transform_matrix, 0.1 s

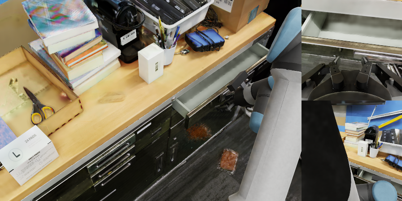R 520 -367 219, 56 11 -82, 19 -98 0, 60. Camera 129 301 1176, 48 -37 -80, -61 -79 0
matrix: 0.808 0.192 0.557 0.520 0.160 -0.981 0.105 -0.367 0.567 0.004 -0.824 0.219; gripper: 0.060

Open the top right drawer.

matrix: 0.805 0.200 0.559 0.486 0.164 -0.980 0.115 -0.363 0.570 -0.001 -0.821 0.221
